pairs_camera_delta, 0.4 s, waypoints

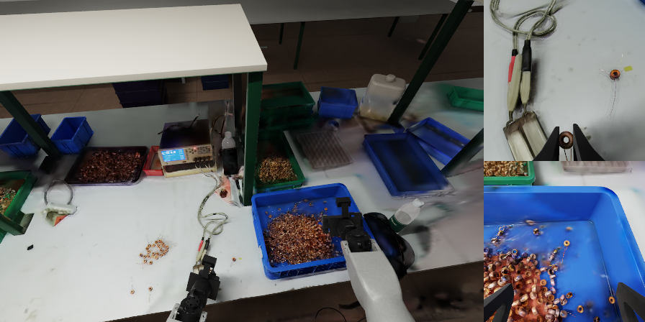R 361 211 906, 9 -18 98, 99 -10 -10, 89. L -113 396 856, 14 -10 98, 96 25 -11, 11. Base. Camera 975, 0 -66 -75

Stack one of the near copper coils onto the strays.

R: position x=+0 y=+0 z=+0 rotation rx=+0.1 ry=+0.0 rz=+0.0 | L: position x=+50 y=-10 z=+13 rotation rx=-0.1 ry=+4.1 rz=+3.8 grip=-11 | base forward=+0 left=+0 turn_left=+0.0
